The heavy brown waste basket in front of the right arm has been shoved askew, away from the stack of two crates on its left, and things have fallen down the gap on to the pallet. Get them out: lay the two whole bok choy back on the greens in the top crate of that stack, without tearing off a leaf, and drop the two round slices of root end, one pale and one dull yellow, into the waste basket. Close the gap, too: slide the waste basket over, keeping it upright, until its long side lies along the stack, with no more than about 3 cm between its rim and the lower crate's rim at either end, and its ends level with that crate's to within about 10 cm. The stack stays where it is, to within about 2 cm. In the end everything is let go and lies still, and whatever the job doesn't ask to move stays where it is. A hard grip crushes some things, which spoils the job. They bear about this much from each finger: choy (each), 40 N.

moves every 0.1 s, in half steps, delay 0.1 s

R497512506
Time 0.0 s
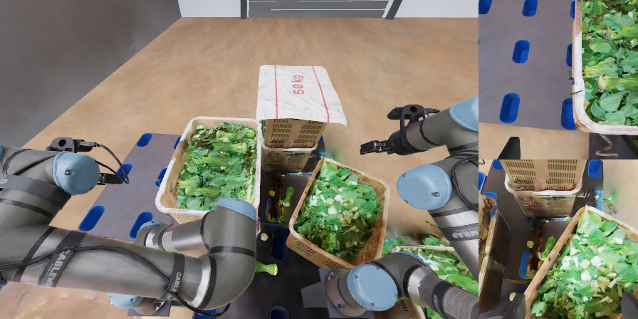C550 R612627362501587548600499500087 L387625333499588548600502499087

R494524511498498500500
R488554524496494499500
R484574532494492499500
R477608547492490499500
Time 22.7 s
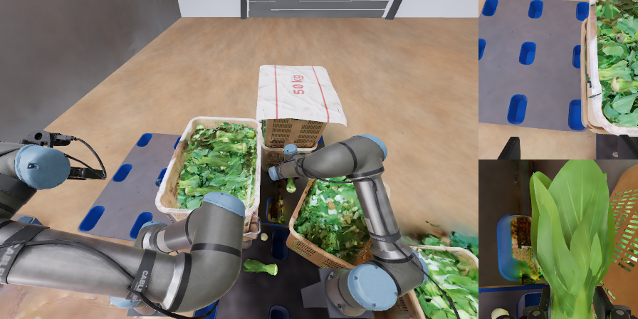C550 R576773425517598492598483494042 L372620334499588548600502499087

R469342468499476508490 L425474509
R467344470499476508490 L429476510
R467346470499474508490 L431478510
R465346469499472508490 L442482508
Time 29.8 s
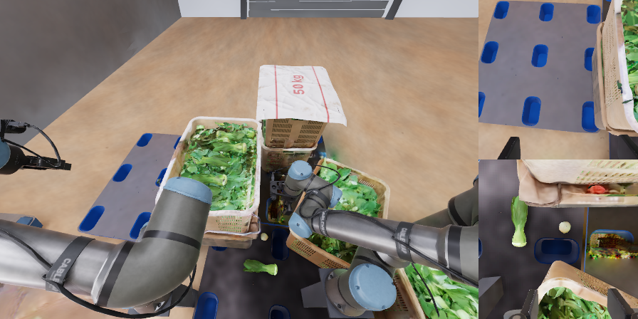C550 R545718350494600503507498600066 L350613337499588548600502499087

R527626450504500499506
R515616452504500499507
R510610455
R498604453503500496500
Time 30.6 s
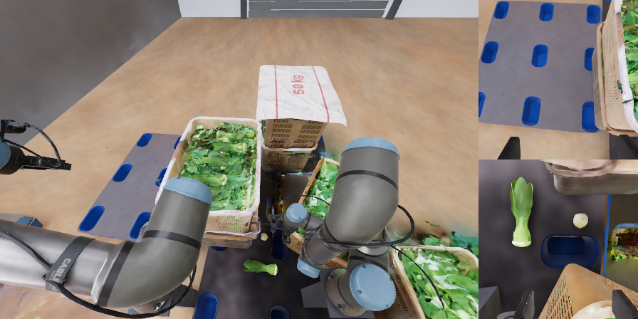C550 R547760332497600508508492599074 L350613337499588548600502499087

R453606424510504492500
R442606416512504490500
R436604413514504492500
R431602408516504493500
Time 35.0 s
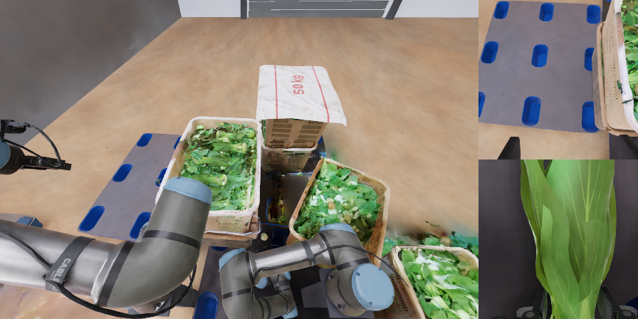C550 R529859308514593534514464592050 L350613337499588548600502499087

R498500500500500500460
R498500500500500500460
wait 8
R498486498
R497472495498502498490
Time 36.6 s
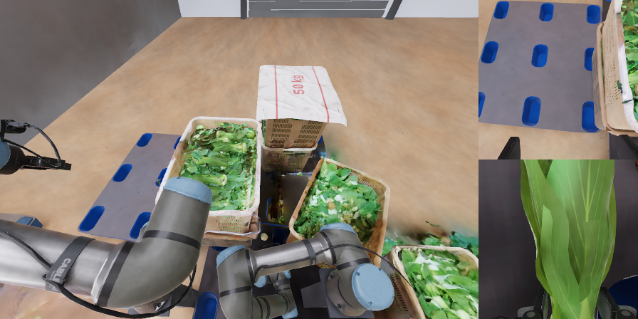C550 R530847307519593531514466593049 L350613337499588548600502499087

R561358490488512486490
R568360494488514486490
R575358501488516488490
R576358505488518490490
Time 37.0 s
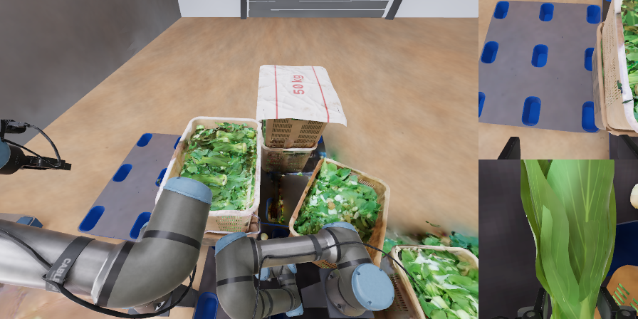C550 R542822305530593522519471594049 L350613337499588548600502499087

R574358515491518494490
R571358521491520496490
R560360527493522503490
R552360530493524505490
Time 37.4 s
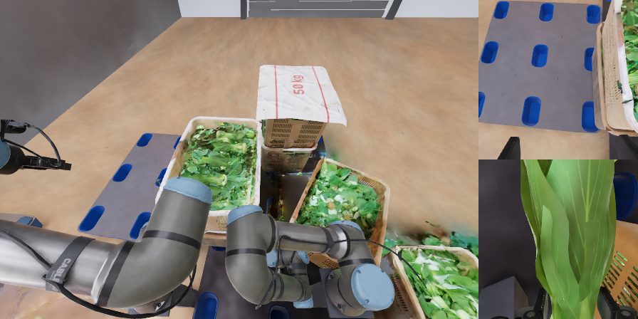C550 R555796308535593513529476593049 L350613337499588548600502499087

R533372530495522505490
R519382528495522505490
R507394530497522506490
R505396531499522506490
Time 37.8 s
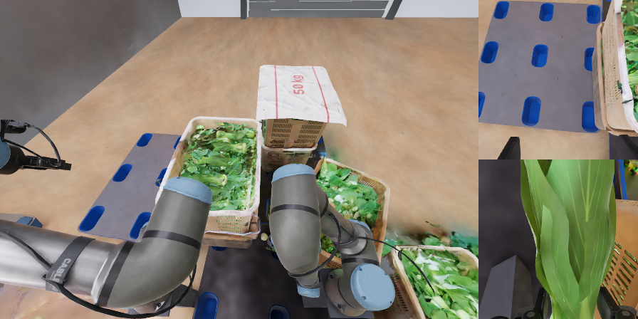C550 R561773314534594505543480588049 L350613337499588548600502499087

R502394535501522504490
R500392535501522506490
R497384540503524507490
R494380544505526507490
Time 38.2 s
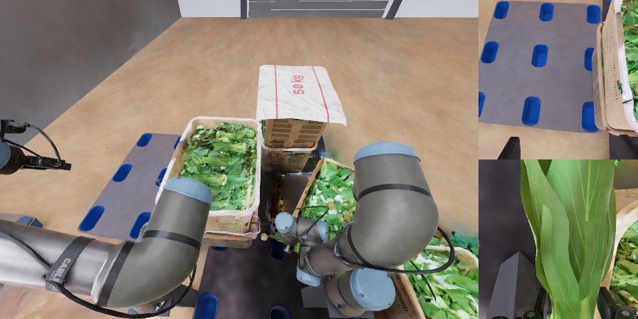C550 R562754320532595500555481581049 L350613337499588548600502499087

R489368551509530508490
R488360555509534508490
R481354560510534510490
R477354561510534510490
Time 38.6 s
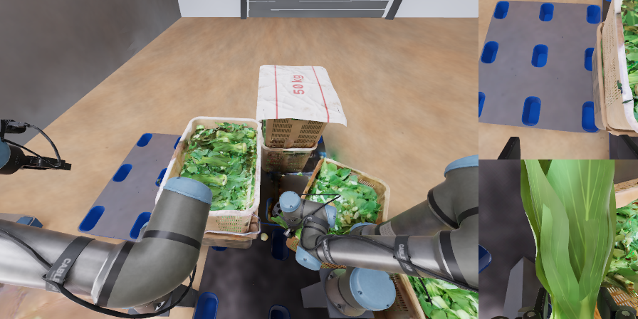C550 R560729329527596499571481568049 L350613337499588548600502499087

R466356563513534508490
R462358566515536507490
R451364569515536507490
R445368569515534509490
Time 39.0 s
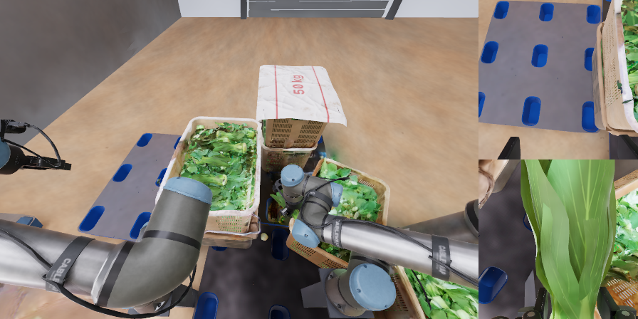C550 R554703341522597501585480549049 L350613337499588548600502499087

R426378572513532508490
R414388572513532506490
R397408575511530504490
R387422575511528504490
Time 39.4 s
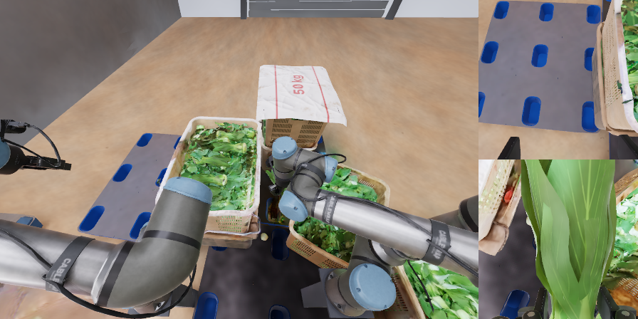C550 R540681354518598506594481529049 L350613337499588548600502499087

R373444575509524504490
R367454574510524502490
R365478575510522502490
R362492577510522502490
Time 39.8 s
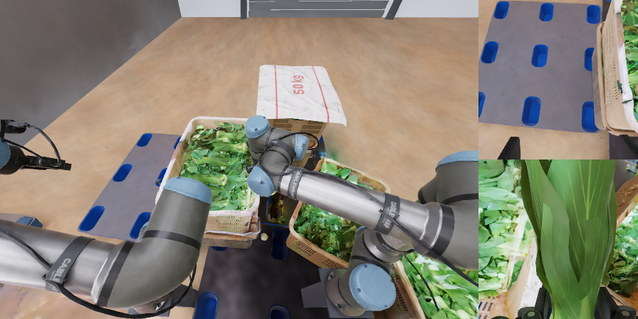C550 R517670368517598509597481513049 L350613337499588548600502499087

R373528573510520502490
R384550571510518502490
R418588559512514502490
R442606553512512502490
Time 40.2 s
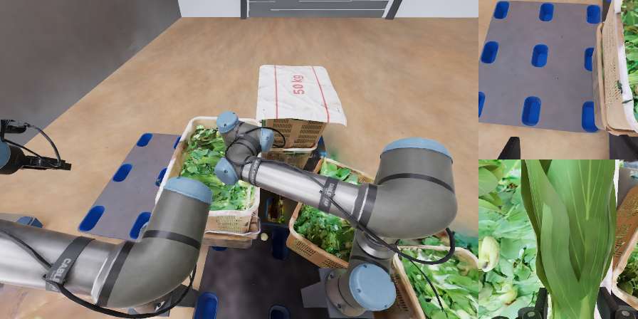C550 R494676382518597513598482499049 L350613337499588548600502499087

R478612533510508500490
R496602522506504499490
R511578508
R509562504504500501490
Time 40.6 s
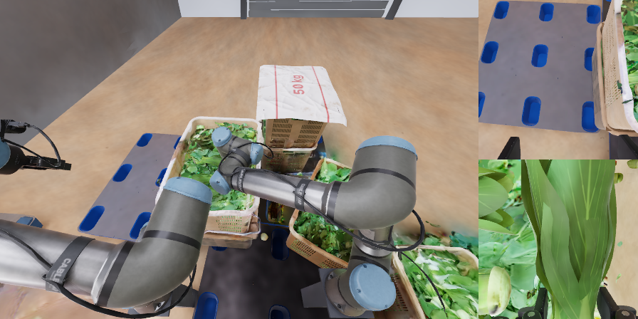C550 R490695388518597518598483494049 L350613337499588548600502499087

R508540501
R506530499
R502516498
R502508498
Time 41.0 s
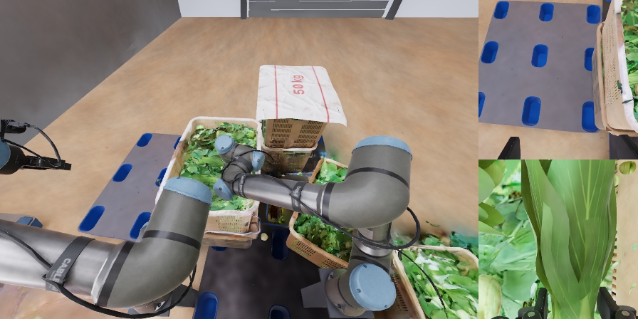C550 R491702388518596520598483494049 L350613337499588548600502499087

hold
hold
R500500500500500498514
R500500500500500500513
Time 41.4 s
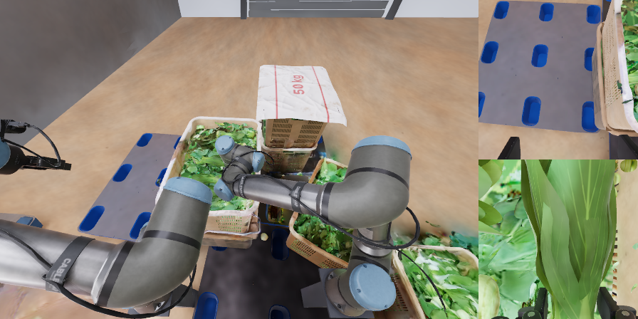C550 R491703388518596520598483494049 L350613337499588548600502499087

R500500500500500500513
R498500500500500500508
hold
hold
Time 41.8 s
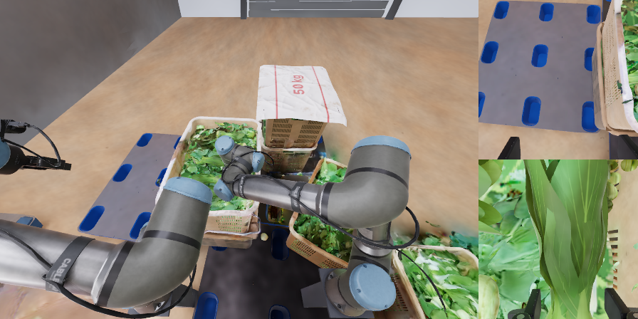C550 R491703388518596520598483494062 L350613337499588548600502499087

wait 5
R496488497500498502500
R493476495500496502500
R483442491499486506500
R477418490498478510500
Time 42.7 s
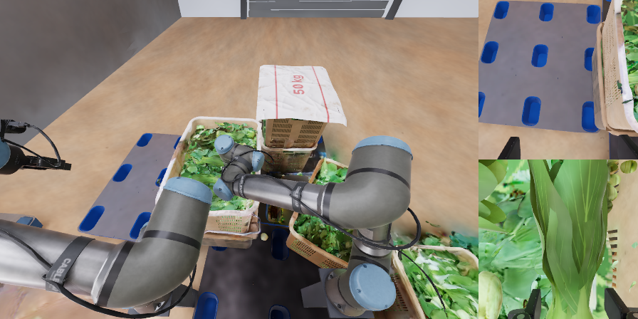C550 R490700387517596520598483496061 L350613337499588548600502499087

R489398492499466518500
R507398497498460522500
R540414503499452526500
R560434505497450528500
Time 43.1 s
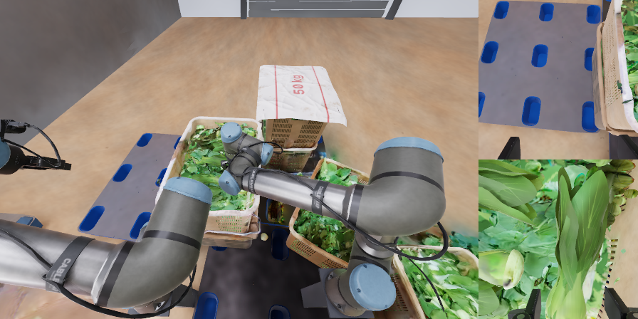C550 R489684386502598521598494517061 L350613337499588548600502499087

R580460506497452528500
R584472509497454528500
R590488510499456526500
R590494510499454526500
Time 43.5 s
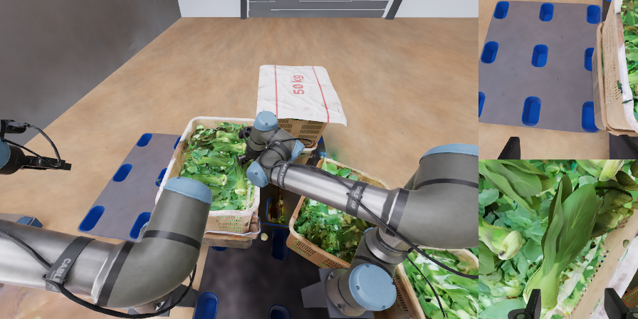C550 R503677388479596516588511546061 L350613337499588548600502499087

R588508510499456526500
R585516511499458526500
R581528510499460526500
R577536512500460524500
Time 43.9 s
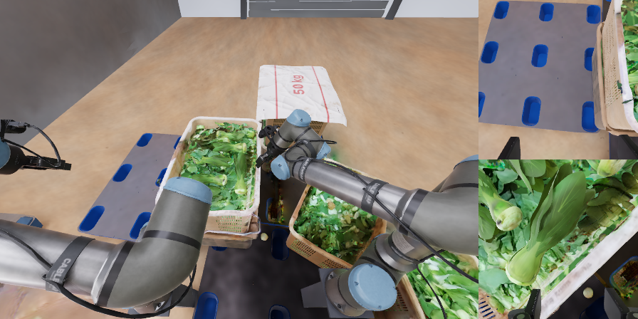C550 R519678389460591507569525568061 L350613337499588548600502499087

R569554512498460522505
R563564513498460522505
R555578512500460522506
R549586513500460522500
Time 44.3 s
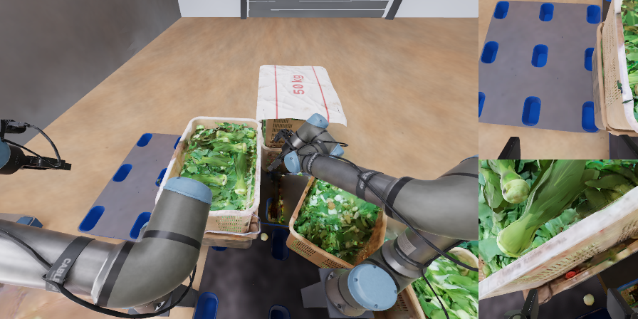C550 R531688392447584494545534583066 L350613337499588548600502499087

R542598514500462522500
R538602515500462522500
R532608514502462523500
R530610515502462521500
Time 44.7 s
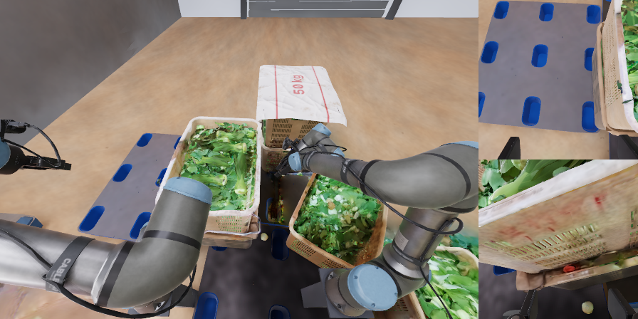C550 R539706394438576480518539591068 L350613337499588548600502499087

R526618515500462520505
R524620514500462520505
R522628514502462521506
R522630514502462521500
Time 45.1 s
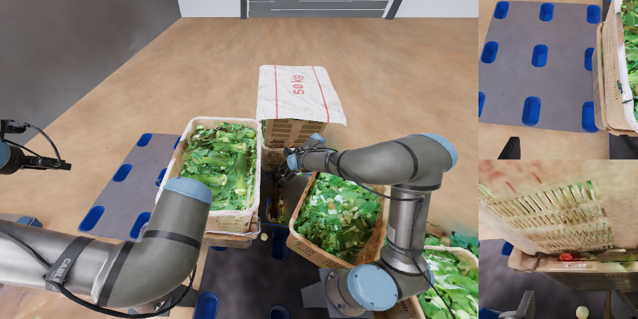C550 R543728397436568464490538592072 L350613337499588548600502499087

R520638514502462521500
R518642511502460523500
R517650509502460523500
R515654509504460523500
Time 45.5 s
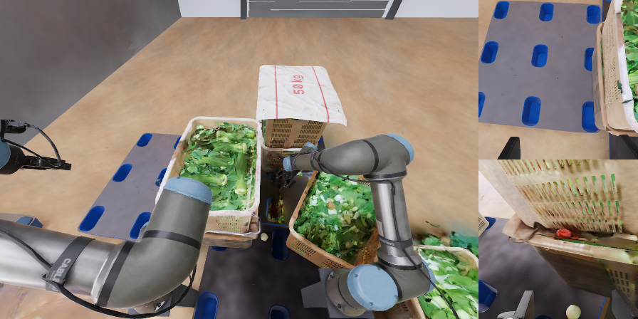C550 R547753399438560449462534586074 L350613337499588548600502499087

R513658506504460521500
R512658502504460521500
R509658495505462519500
R505656493507464519500
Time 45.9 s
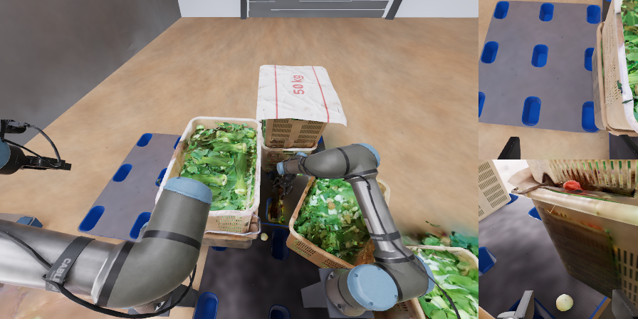C550 R549782401445553436438525574074 L350613337499588548600502499087

R502656486507466518500
R499658482507466516500
R493656470510470514500
R490654464512474512500
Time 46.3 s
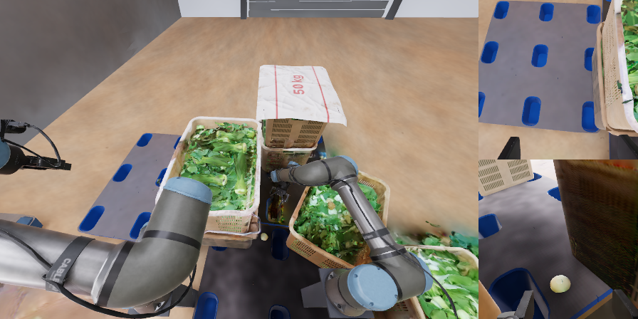C550 R549811398454551427421514559074 L350613337499588548600502499087

R485646457512478510500
R482640452513480508500
R482616452513486506500
R481594456511490504500
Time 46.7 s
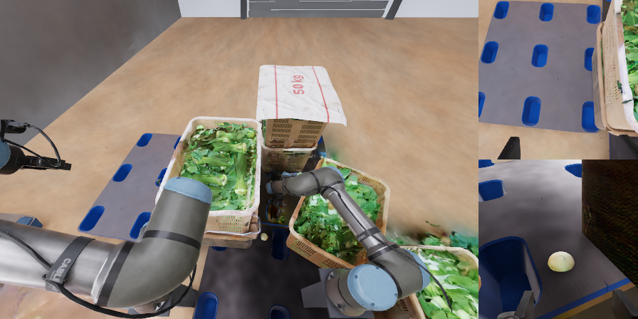C550 R546837390461554425413504549074 L350613337499588548600502499087

R488562467508496501500
R490544474504496501500
R496520489
R497508493
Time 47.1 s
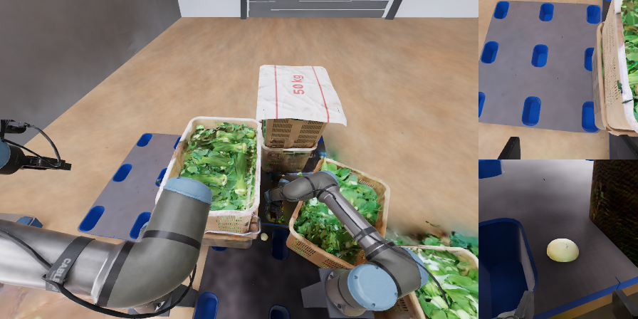C550 R544848385463557427411500546074 L350613337499588548600502499087

hold
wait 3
R495504491
R491508480
R482516462
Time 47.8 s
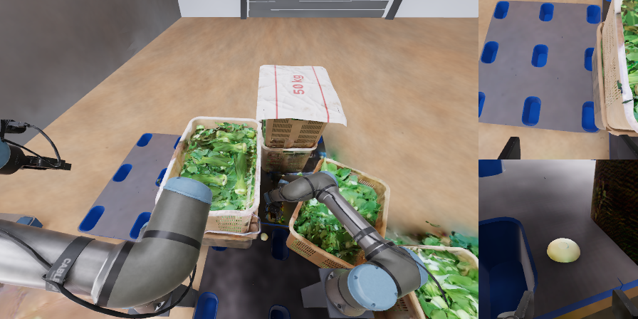C550 R543849383463557427411500545074 L350613337499588548600502499087

R476520451498500500500
R471524444498498502500
R474526442
R476526443498498502500
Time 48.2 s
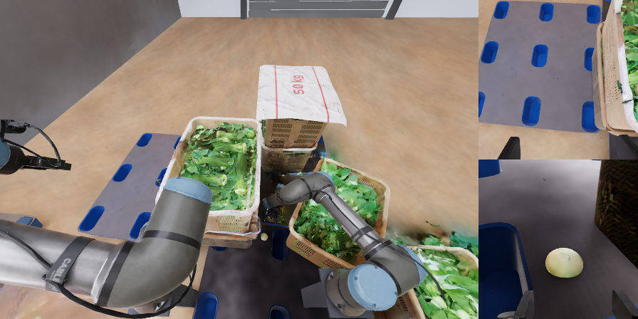C550 R539853375463556426410500544074 L350613337499588548600502499087

R477524445
R478522451496498501500
R481520456
R484516465
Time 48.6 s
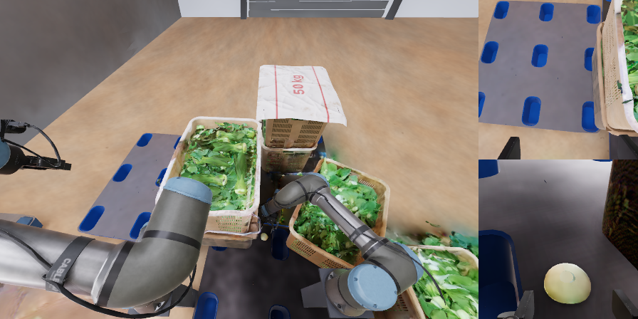C550 R535857365464555425410500543074 L350613337499588548600502499087

R488514467
R488512474
R490510476
R491508480
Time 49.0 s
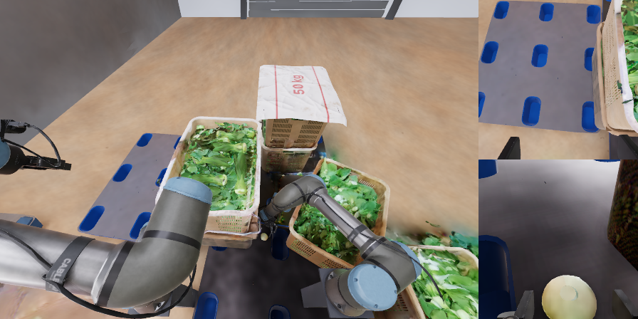C550 R532860360464554424410500543074 L350613337499588548600502499087

R493508481
R498506489
R499504494
hold
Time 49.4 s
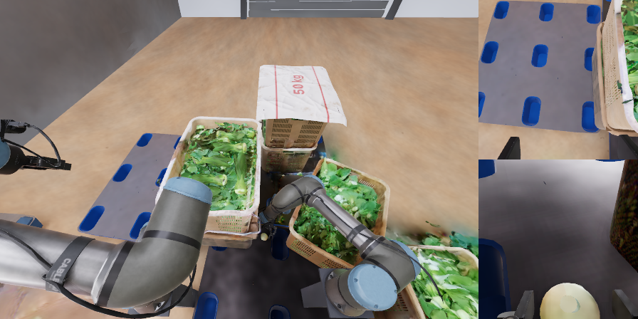C550 R531861358464554424410500543074 L350613337499588548600502499087

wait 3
R504502499
R507504497
R507504497500498500473
R503502496500498500473
R502500498500500500474
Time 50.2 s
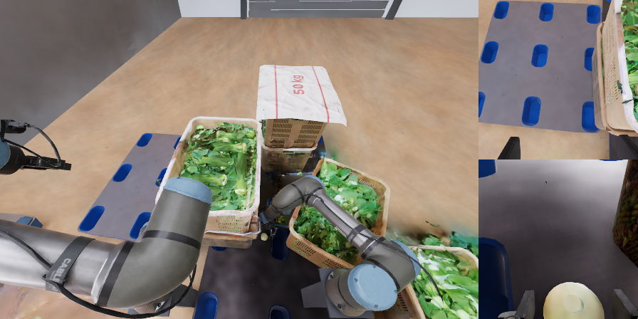C550 R532861357464554424410500543065 L350613337499588548600502499087

R500500500500500500490
R500500500500500500494
R500500500500500500494
R500500498500500500495
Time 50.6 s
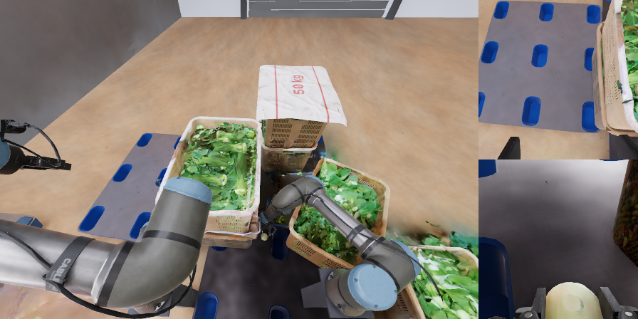C550 R532861357464554424410500543052 L350613337499588548600502499087

hold
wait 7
R503496507
R506492511
R510482524498502500490
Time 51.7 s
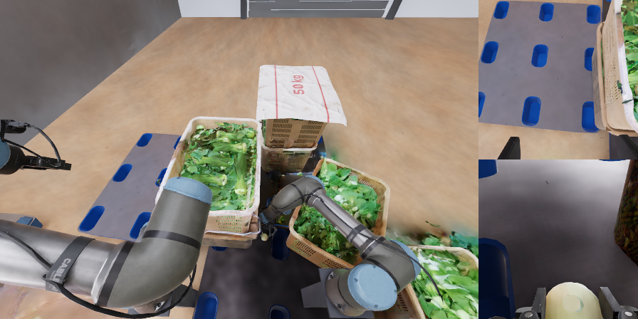C550 R532861357464554424410500543052 L350613337499588548600502499087

R512474533496502499490
R521458553494504499490
R529446566492506499490
R539426590491510496490
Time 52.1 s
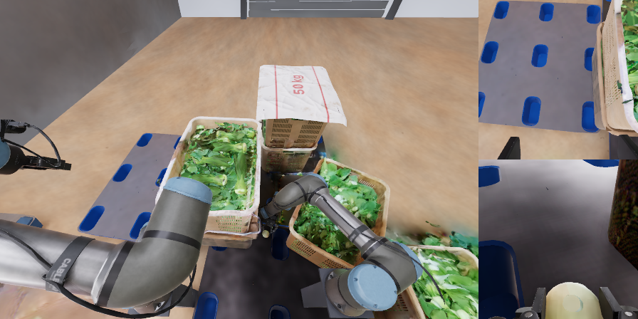C550 R535856363463552423410503545052 L350613337499588548600502499087

R543414603489512496490
R543400611487512494490
R540394609485514493490
R537384602488518490490
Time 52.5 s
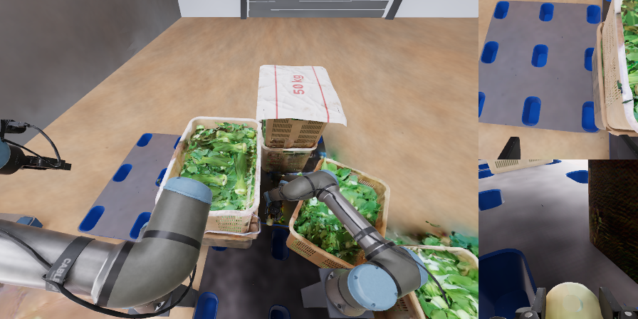C550 R542840381459546422414510551052 L350613337499588548600502499087

R533380597488522486490
R534370583491528482490
R536366573493532481490
R539358556498538479490
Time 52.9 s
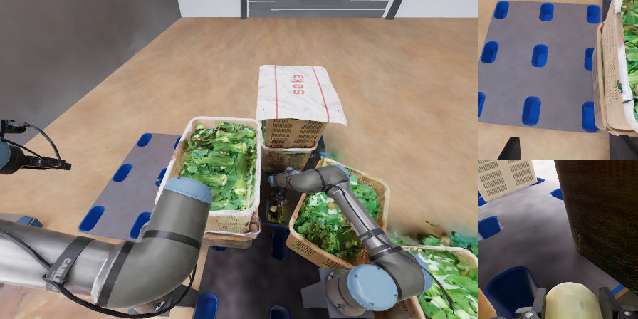C550 R549818397452545425424522562052 L350613337499588548600502499087

R538356547500542478490
R543354532502548476490
R546354525503550474490
R551362511505552474490
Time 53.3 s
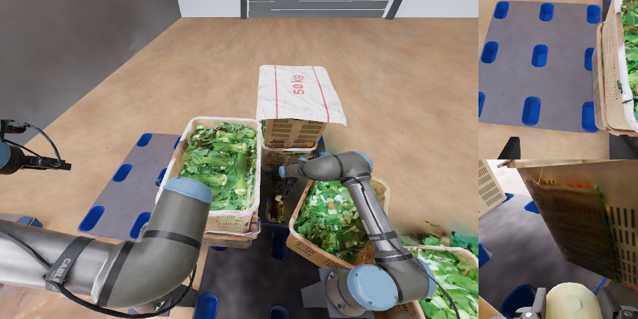C550 R556792405440553440448531579052 L350613337499588548600502499087

R552370507505550472490
R558382496507552473490
R562390493505550472490
R574400483507554473490
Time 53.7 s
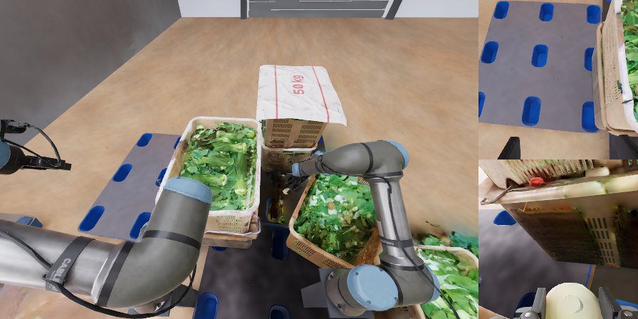C550 R566769405434565462482535592052 L350613337499588548600502499087

R581410480507554473490
R599432467508560469490
R615450461506562467490
R630484452506564465490
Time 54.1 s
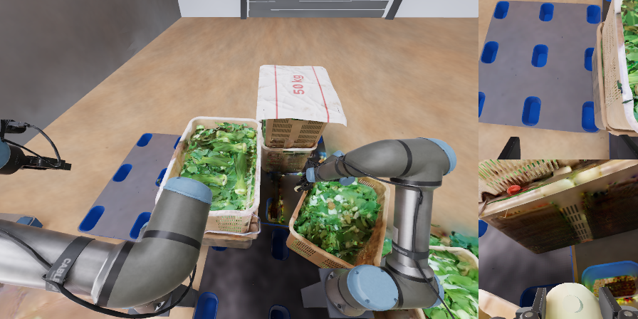C550 R582754400439578488522531592052 L350613337499588548600502499087

R639504450506562467490
R640536446506560468490
R635550449506558468490
R626568451505554470490
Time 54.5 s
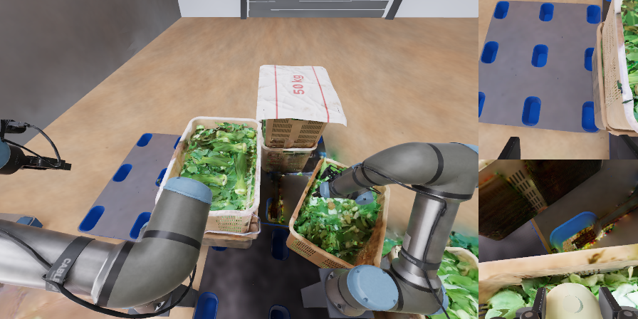C550 R606756391457590512562519576052 L350613337499588548600502499087

R623572451505550472490
R603566457502542478490
R588556465501534482490
R559540478500524488490
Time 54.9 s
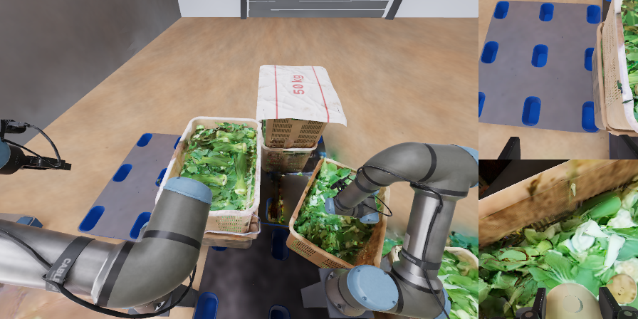C550 R627768382478594525584505555052 L350613337499588548600502499087

R542528483501516492490
R518512491501508496490
R509506495
hold
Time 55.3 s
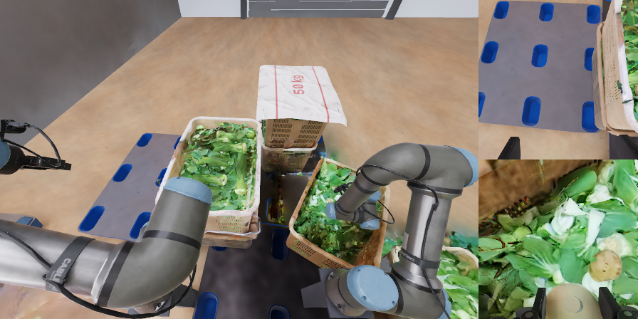C550 R634772380485595527589501546052 L350613337499588548600502499087

hold
hold
R500500500500500500514
R500500500500500500514
R500500500500500500514
